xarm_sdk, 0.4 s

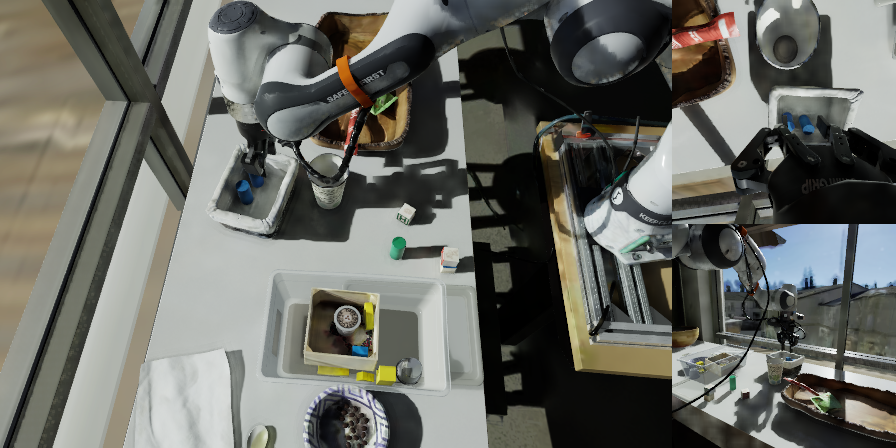R 744 -41 135, 1 0 -100, 18 98 0, 54. Camera 560 485 904, 3 -46 -89, -100 -7 0
arm.set_servo_cartesian([743.8, -41.3, 135.2, 179.8, 0.4, 169.5])
arm.set_gripper_position(516)

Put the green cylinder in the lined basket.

arm.set_servo_cartesian([666.2, -10.5, 136.3, 180.0, 0.7, 168.2])
arm.set_gripper_position(554)
